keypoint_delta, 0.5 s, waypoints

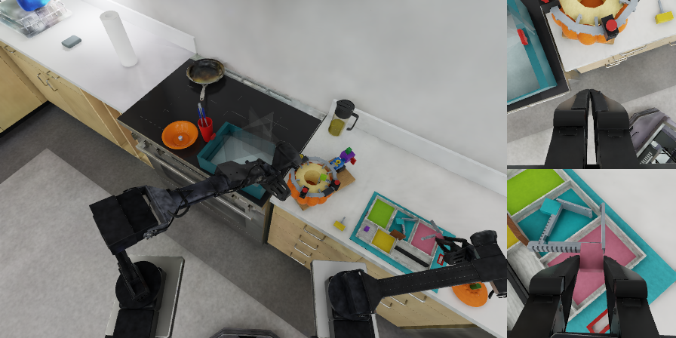R 705 995 294, -21 64 74, 97 2 25, 24. L 87 798 416, 40 87 30, 61 -1 -79, 0. Camera 1082, 1 86 51, 100 -1 0

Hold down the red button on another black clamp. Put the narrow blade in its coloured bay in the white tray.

R506522503524498509478496497
